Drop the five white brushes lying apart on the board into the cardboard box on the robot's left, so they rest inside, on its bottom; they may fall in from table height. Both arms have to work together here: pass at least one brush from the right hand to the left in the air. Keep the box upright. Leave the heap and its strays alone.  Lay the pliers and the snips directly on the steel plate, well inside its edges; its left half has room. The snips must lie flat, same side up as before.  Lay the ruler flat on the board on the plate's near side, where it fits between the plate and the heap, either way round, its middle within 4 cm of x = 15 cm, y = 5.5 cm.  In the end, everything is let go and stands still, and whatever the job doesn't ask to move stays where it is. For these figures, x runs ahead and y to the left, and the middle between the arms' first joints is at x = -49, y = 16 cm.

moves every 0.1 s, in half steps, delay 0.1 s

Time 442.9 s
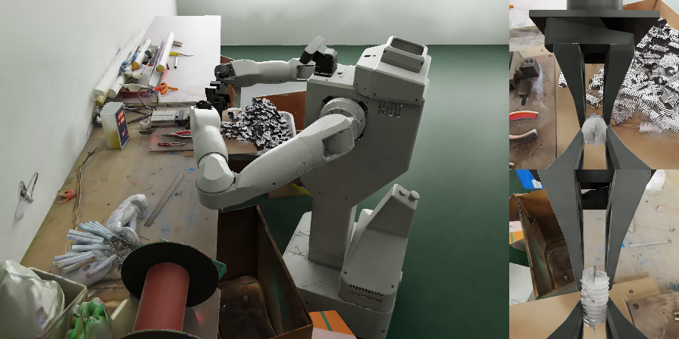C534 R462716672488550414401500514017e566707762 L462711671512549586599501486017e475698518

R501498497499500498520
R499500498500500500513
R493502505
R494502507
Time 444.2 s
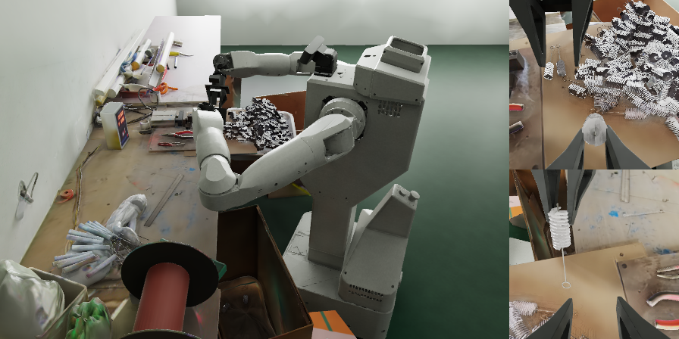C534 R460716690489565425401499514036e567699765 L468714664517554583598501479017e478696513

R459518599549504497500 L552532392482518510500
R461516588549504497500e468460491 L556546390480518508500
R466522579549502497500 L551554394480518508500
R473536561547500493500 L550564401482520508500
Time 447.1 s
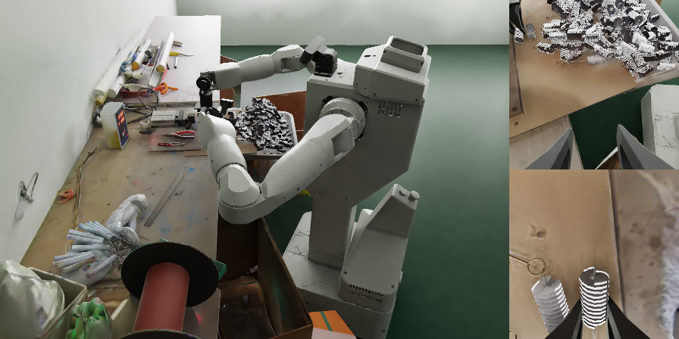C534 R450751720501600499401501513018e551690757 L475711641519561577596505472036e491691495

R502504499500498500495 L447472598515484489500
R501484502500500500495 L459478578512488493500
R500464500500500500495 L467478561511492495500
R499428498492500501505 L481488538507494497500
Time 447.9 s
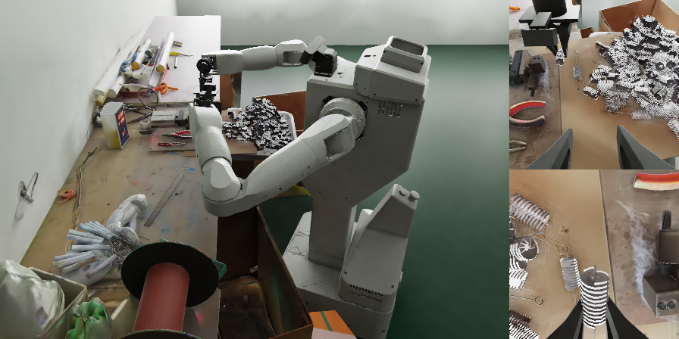C534 R450733717499599488401500512017e552685759 L462704662511550586599502487036e479698511

R521446450450502505500 L503498503
R531482413448500504500e535534516 L503498503e497486499
R537502391450498504500e533548512 Le497484499
R541504384450498504500 L497496499
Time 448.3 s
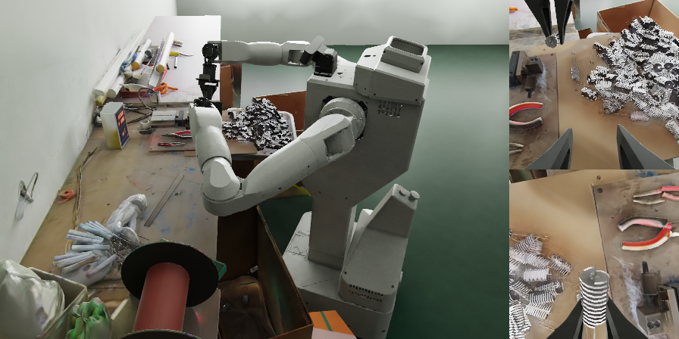C534 R453717705492586449401499514017e559689762 L463705662512550586599500486036e479698511

R539502386450498504500 L496490500
R528512432470500500500
R524514443474500500500 L499504498
R520502429467502505500
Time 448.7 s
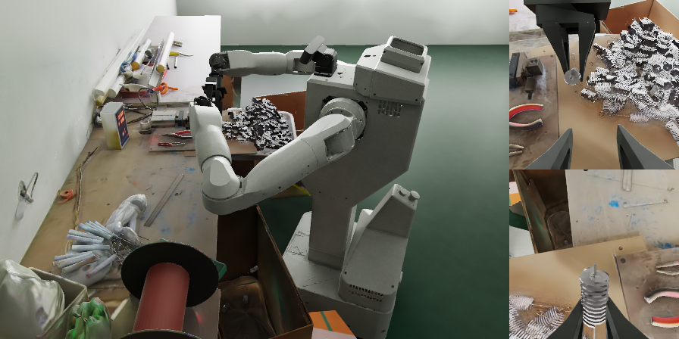C534 R459717685491567427401501513017e563699763 L462703663512550586599501486036e479697511

R525494429469500504500
R526510442478496500500
R513510464485498500500 Le499486498
R505500476487500501500e503528492 Le499486498
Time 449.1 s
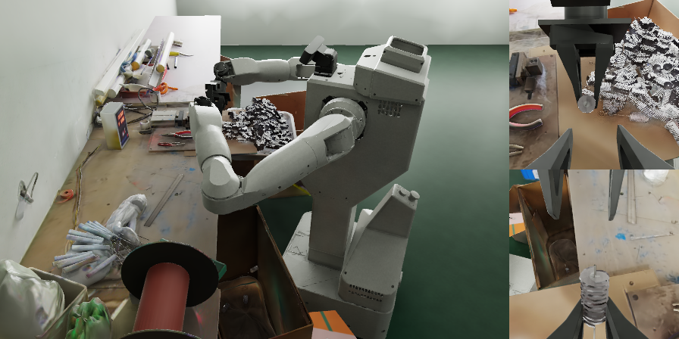C534 R463716673489554416401501513017e566706762 L463704663512550586599501485036e479696511

R504496488494500500500e502518495 L497496499
R501498493 L497494499
R502502495
L500504500
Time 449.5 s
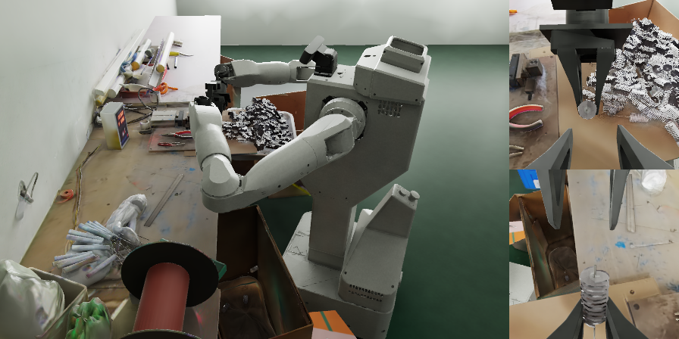C534 R462715672489550414401500513017e566709761 L463703663512549586599501485036e479695511

L500504500
hold
hold
hold
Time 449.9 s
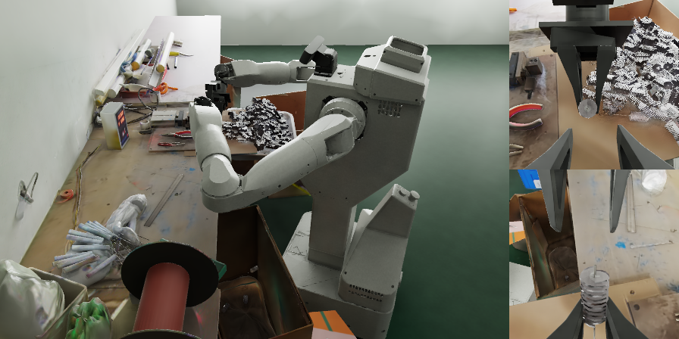C534 R463715672489550414401500513017e566709761 L463704663512550586599501486036e479695511

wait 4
L498512512
L495524524
L497532536
L505532543
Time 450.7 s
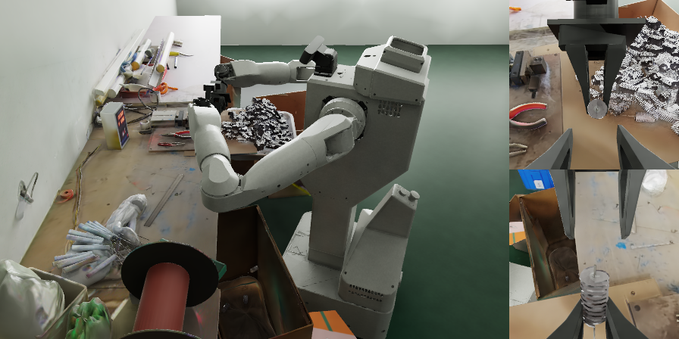C534 R463715672489550414401500513017e566709761 L460705664510550586599502487036e478695512

L511526537
L510516528
L505508517500500500474
L503506512500500500474
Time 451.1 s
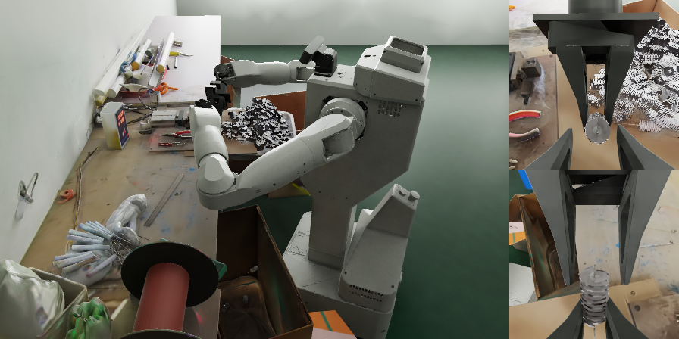C534 R463715672489550414401500513017e566709761 L461710670511550586599501487031e475698517

L505504507499502498486
L502504506500502500494
R504500498 L502502506500500500494
R504500498 L502502504500500500494
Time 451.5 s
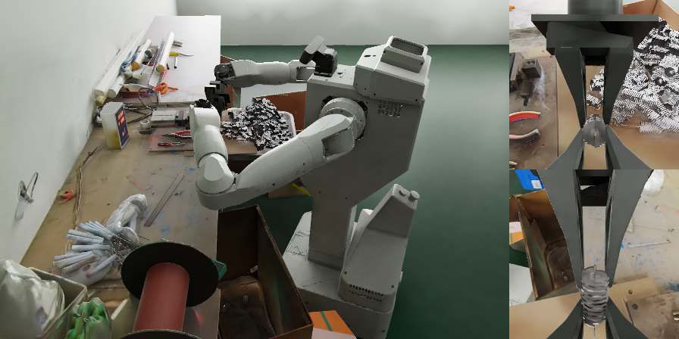C534 R462715672487550414401500514017e566709761 L461710671512550586599501486017e475698518

L503504503500500500504
L502502504
L502502504
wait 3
R501498497500500500520
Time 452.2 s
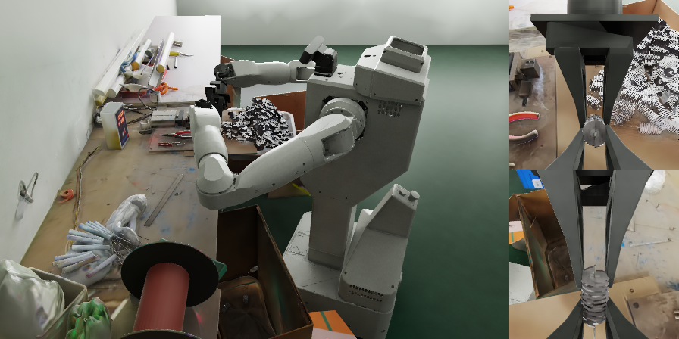C534 R462716672488551415401500514017e566709761 L462710671512549586599500486017e475698518

R501498497500500500520
R497500499500500500513
R492504508
R494502507
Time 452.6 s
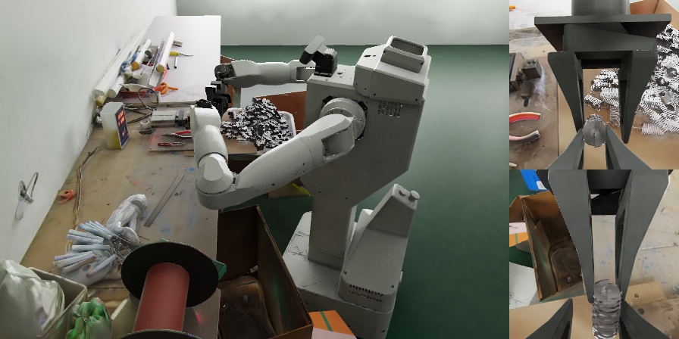C534 R464715670490550414401501512036e566709761 L461710672511550586599501487017e475698519

R496502506
R497502503
R500492520
R502482536
R499486570513502501500 L508502482496504502500
R492490596524504501500 L513506462494506502500
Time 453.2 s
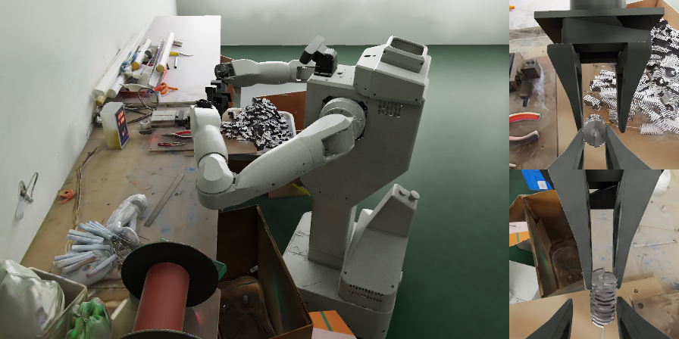C534 R464715673490550414401502512036e567709762 L462710672511550586599501486017e475698519

R481502612539506499500 L518514430489510505500
R478514615548506500500 L520518403485512506500
R475520612551504498500 L523528382482516508500
R478516609549502499500e486456504 L526536375482518510500
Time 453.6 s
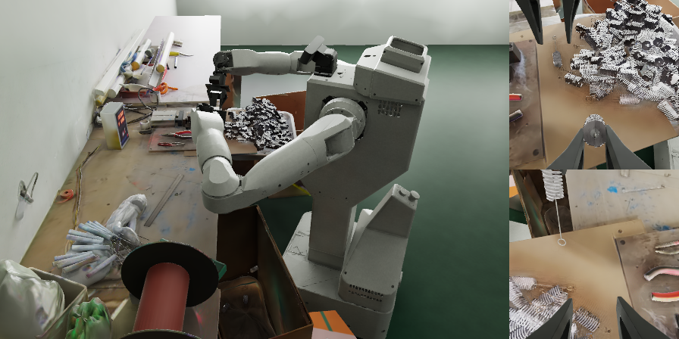C534 R461718696490573432401499514036e568699765 L468714658520557580597502475017e481695509

R478520594549500499500 L527548376480518510500
R480528578549496497500 L528554380480518508500
R487540553548490495500 L527564387482518508500
R487540538548486495500 L526570392482518508500
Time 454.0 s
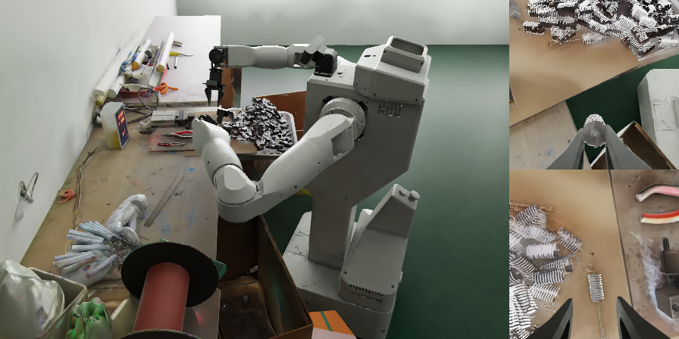C534 R458726716492592462401497513036e565691765 L474725634527569567592503460017e492691494

R493542520543484495500 L524582397482518508500
R493540509540484497500e469462487 L526588405482518508500
R496530502529488497500e475464491 L525580420484516504500
R494514500522490500500 L523568434486512504500
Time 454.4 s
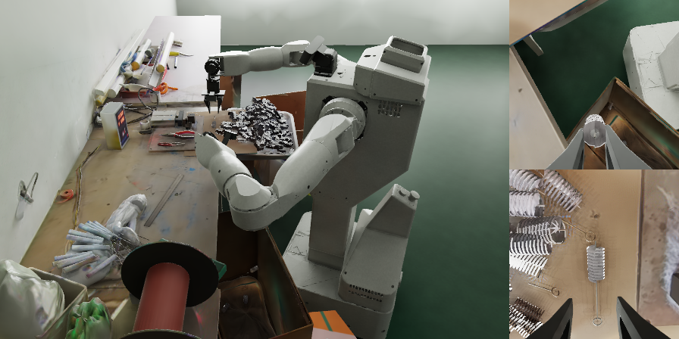C534 R458738721500600491400501502036e559687763 L479741614531578554585503448017e502690485

R490498498512492502500 L512546456493508503500
R496500500509494501500 L509530470494506502500
L505514485
L500506496
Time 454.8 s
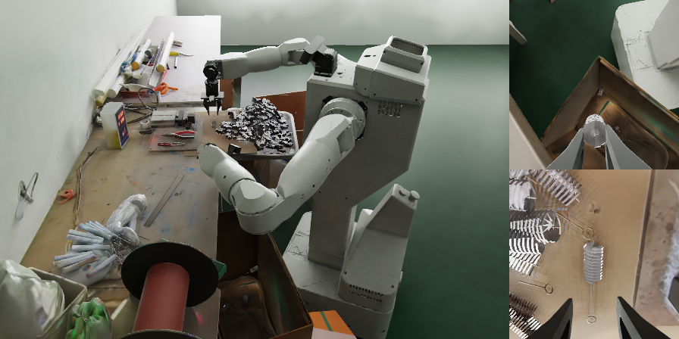C534 R456738721500600499400500498036e557684762 L482749607532582548582501443017e506690482

hold
hold
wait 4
R501512497500502500500 L502500499500500500521
R502522499499504498500 L502500499500500500521
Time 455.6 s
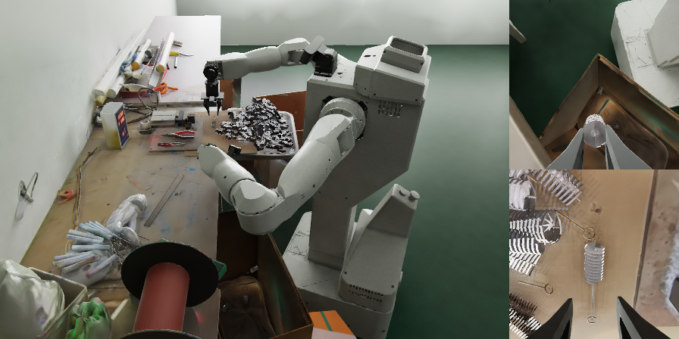C534 R457739721500600500400500497036e557684762 L482749606532582547582501442020e506690482

R499538498499506498500 L498482510504496498514
R499552498500508500500 L491466521506492498500
R504554498 L483436542512488497500
R504546500 L474410558516484498500
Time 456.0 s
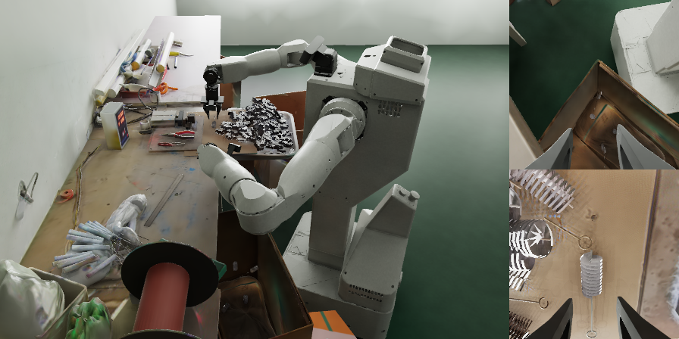C534 R456743720500600500400500500036e556686761 L482748607533580549583500444036e506690482

R501532502 L470392573518480497500
R501524502 L471392581519478494500
R499518503 L468398591519478494500
R499514503 L464406597519478494500
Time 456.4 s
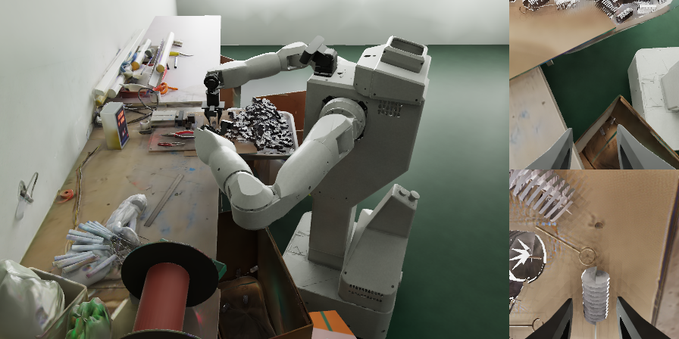C534 R457750720500600500400500501036e557689761 L476726623527571565591502459036e500689486

R499510503500502500476 L463418609521480493500e437522561
R500506500500502500476e502514499 L464428617521480493500e432532571
R500506500500500500487e502514499 L465450619520480492500
R502510499497500499495 L472472615517482489500
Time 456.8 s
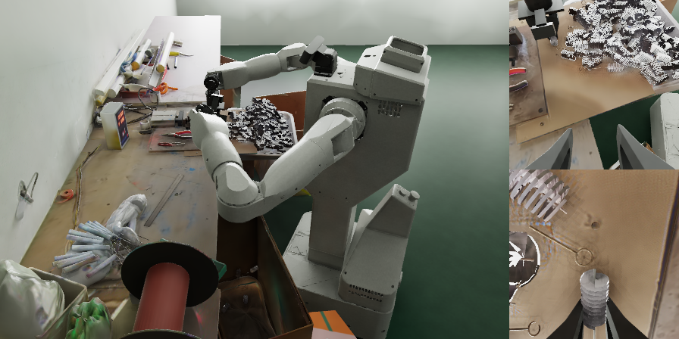C534 R456751720499600500400499501017e557690761 L467708643517558580597505476036e489691497

R503488501499500498495 L478478594512488493500
R501466502500502500495 L482480572509492496500
R503428501491502499505 L490488543506494498500
R496394500482502503500 L493490525
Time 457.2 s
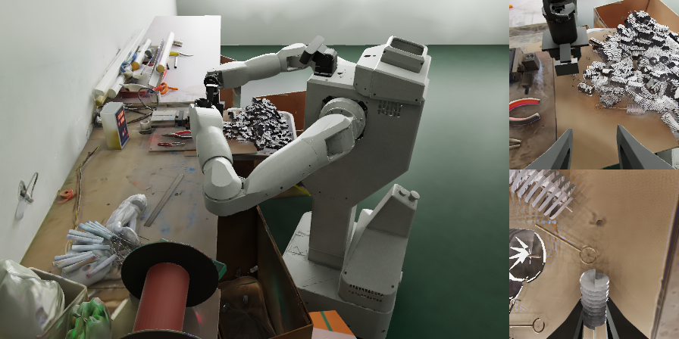C534 R457750720501600500400501501017e557690761 L464705660513551585599502484036e480696509

R493374499468504507500 L497496508
R497376497456506508500 L497498503
R506410474450508504500
R512442450449508502500e524506512
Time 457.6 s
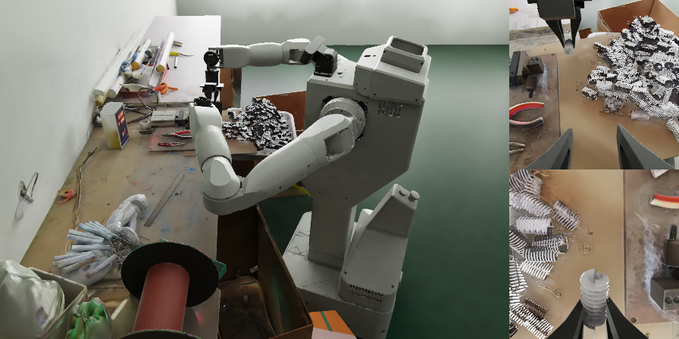C534 R456723717497596474400498504017e560685763 L462704662511550586599502486036e479696511

R517480415449506502500e521524509
R518490393451504503500
R521494383449504502500 Le499486498
R523502382449504502500 Le498486496
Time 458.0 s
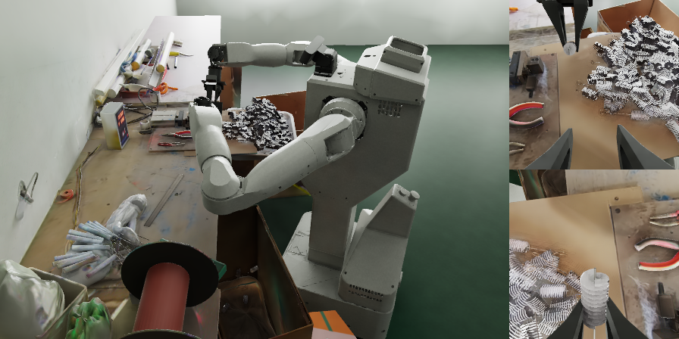C534 R458717702493583445400498509017e564688765 L462704662511550586599501486036e479696511

R521508394454502499500 L497496499
R522510406459502500500 L496492500
R514504429470502501500e508564488
R511502448477502501500e505554487
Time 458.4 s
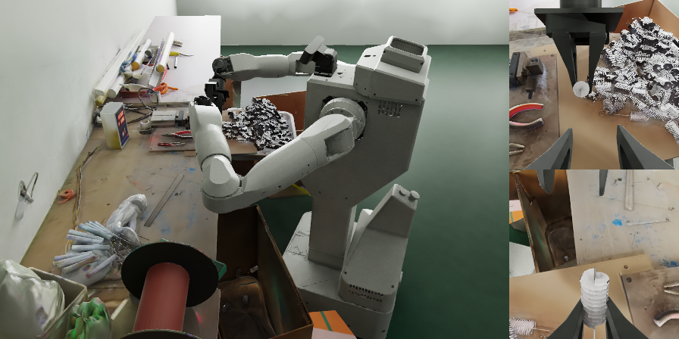C534 R461716680490561421401500512017e566700764 L462703662512550586599501486036e479695511

R508502462485500500500
R507504475491500499500
R502498488
R500494496
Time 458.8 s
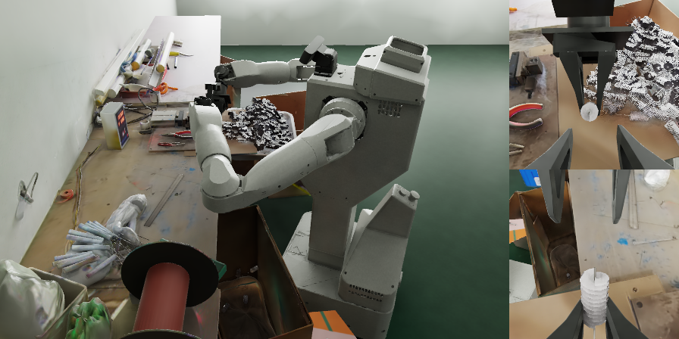C534 R463717672489551415401501513017e566708762 L462703663512550586599501486036e479695511

R500494500
R498494501
R498494501
hold
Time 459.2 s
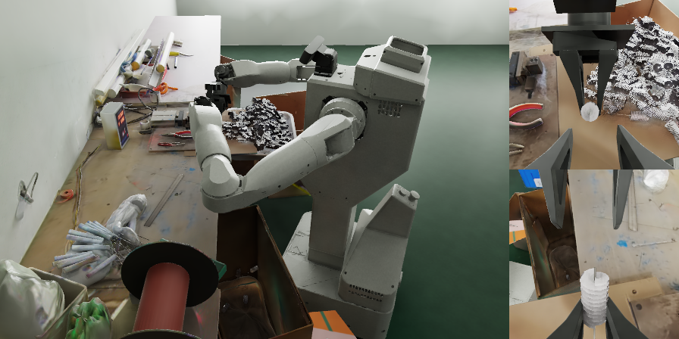C534 R463716671489551415401501513017e566708762 L462704663512550586599501486036e479695511

hold
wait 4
L498514512
L497528523
L499536533
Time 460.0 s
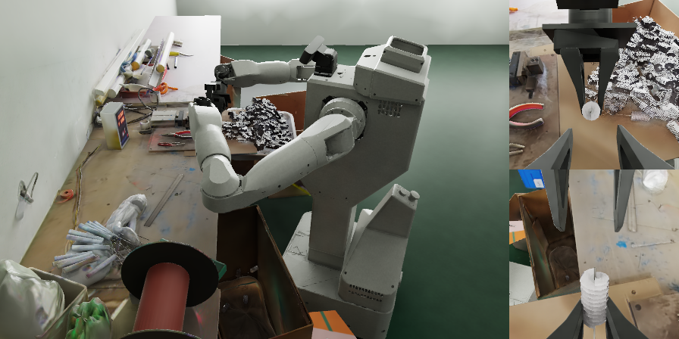C534 R463716671489551415401500513017e566708762 L461704663511550586599502486036e478695512

L506536541501500497500
L508526536
L506516526
L504508516500502500474
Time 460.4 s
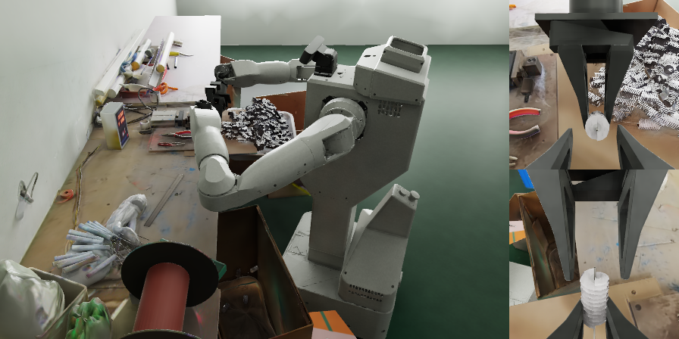C534 R463716671489551415401500513017e566708762 L462710669511550586599501487036e476698517

L502506510500500500474
L502504506500500500486
L502502504500500500494
L502500504500500500494
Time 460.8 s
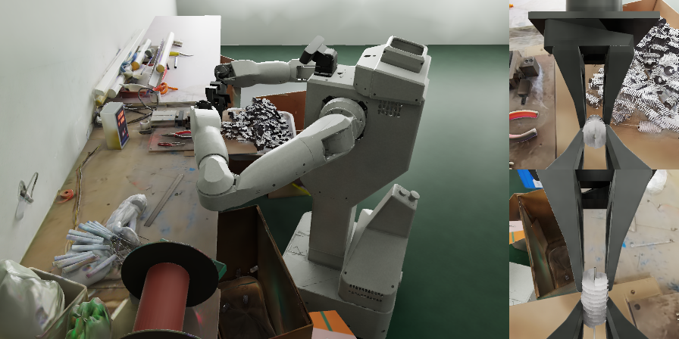C534 R462716671488551415401500514017e566708762 L462711671512550586599500486017e475699518

L502500504500500500494
R502500499500500500520 L501500502500500500504
R502500499500500500520
R502500499500500500513
hold
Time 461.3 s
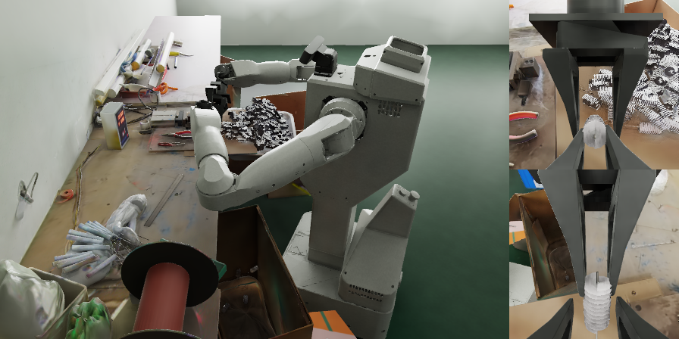C534 R463716671489551414401500513035e566708762 L462711671511549586599501486017e475699518

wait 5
R501488517 L508502484498502501500
R501478534 L515506468494506502500
R475476502497500503500 L531510439491510504500
R442476465494500507500 L533514417489510505500
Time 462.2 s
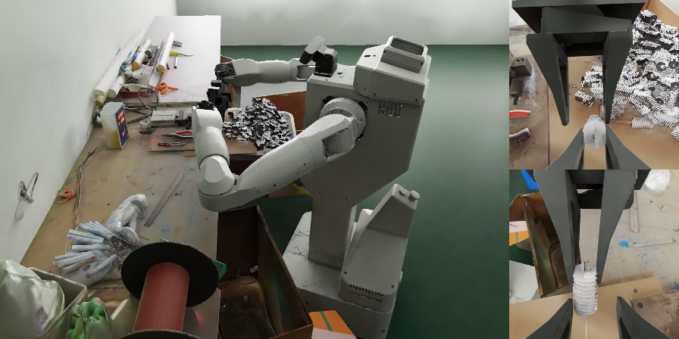C534 R463714674489550414401501513035e565708761 L466712668515551585598501482017e477698515

R429486417492498508500 L541516396485514506500
R430496388492494508500 L544522387483514507500
R432500388492494508500e409536427 L546532386483514507500
R430502395494496507500e414536423 L547538388483516507500
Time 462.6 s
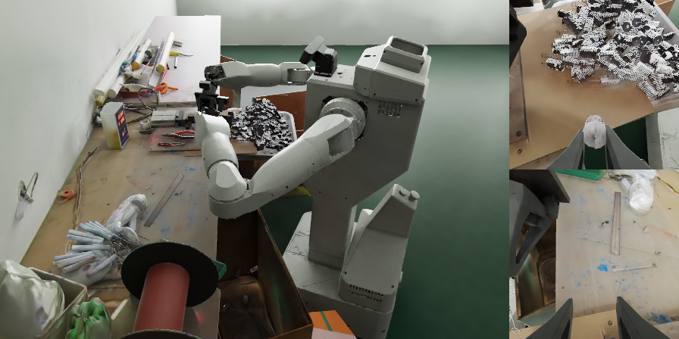C534 R450711660487545412401496512035e553710753 L475716649522560577596502471017e486694501

R431504396 L544548393483516507500
R434514393501500502500 L543552395484516509500
R441514390507500501500 L543562400483516507500
R447510388512500502500 L544570404483516507500
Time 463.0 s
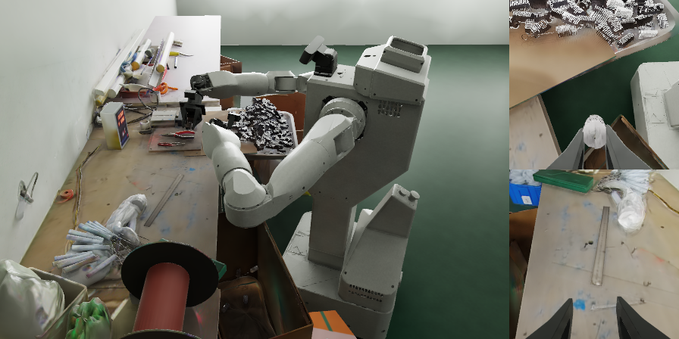C534 R436714641486543411401494513035e537714739 L484727628527571565591504458017e499690488

R451506388517502499500e425490414 L542578409483516505500
R456510388521502498500e428486409 L542580413484516504500
R466518391524504495500 L534570430486514504500
R472522395527504493500 L529560440488512503500
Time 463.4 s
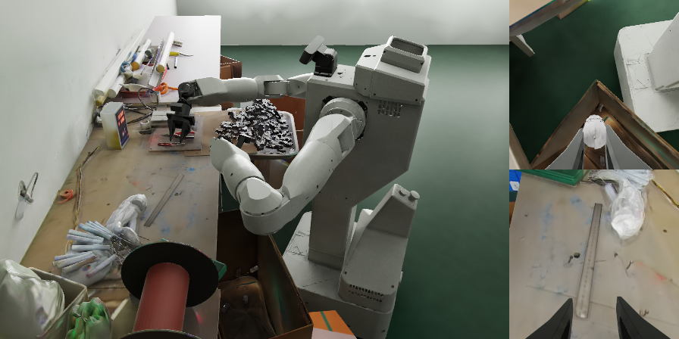C534 R427717621485554417401495515035e524712723 L492742611531579553585503447017e510688479

R478518405530504494500 L521538461494508502500
R478514410533504495500 L515524474496504502500
R483514416532504493500 L507510486
R487514421529506492500 L504504494
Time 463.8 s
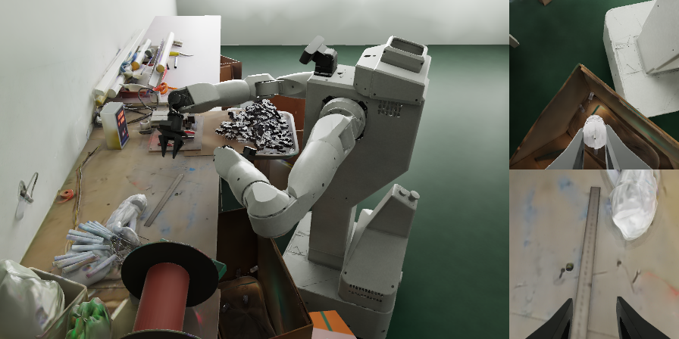C534 R422723603486571431402498517035e513705708 L496749603532582548582502443017e514688476

R490512428526504494500
R491514437524502495500
R489514442524504495505
R489512442524504495505
